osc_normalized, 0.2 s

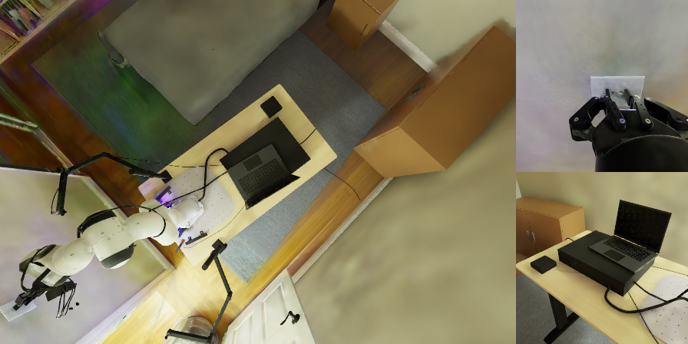R -56 -678 354, 15 -99 0, 0 0 100, 35. Camera 194 489 1452, -8 6 -99, 60 80 0

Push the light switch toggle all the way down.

[-0.001, 0.000, -0.039, 0.000, 0.000, 0.000, 0.17]
